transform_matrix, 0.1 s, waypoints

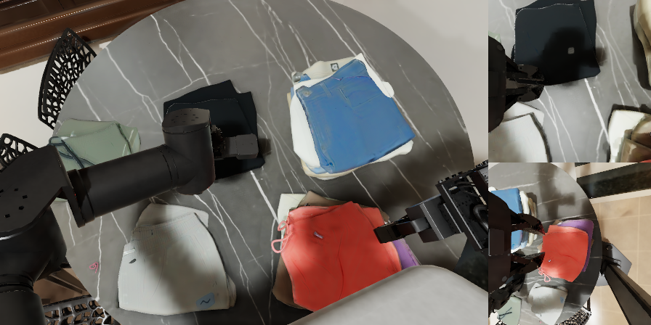R 266 -227 246, 9 12 -99, -28 96 9, 45. L 501 123 43, 10 0 -99, -99 2 -10, 9. Camera 164 62 844, 41 -5 -91, -12 -99 0
right matrix: -0.957 -0.276 0.090 0.266 -0.265 0.957 0.120 -0.227 -0.120 0.091 -0.989 0.246; gripper: 0.045
left matrix: -0.025 -0.995 0.100 0.501 -1.000 0.025 -0.004 0.123 0.002 -0.100 -0.995 0.043; gripper: 0.009

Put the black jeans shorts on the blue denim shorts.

right matrix: -0.958 -0.276 0.083 0.266 -0.265 0.956 0.124 -0.227 -0.113 0.097 -0.989 0.246
left matrix: -0.023 -0.994 0.103 0.501 -1.000 0.023 -0.001 0.126 -0.001 -0.103 -0.995 0.044; gripper: 0.000
